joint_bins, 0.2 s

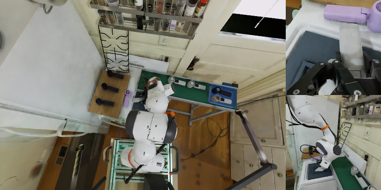R joints -7 18 -6 -135 52 118 28, 439 51 66, -10 72 -69, 99 14 0, 39. Camera 132 -7 1152, 31 3 -95, 6 -100 -1

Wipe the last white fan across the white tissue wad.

134 105 127 115 117 136 143 0
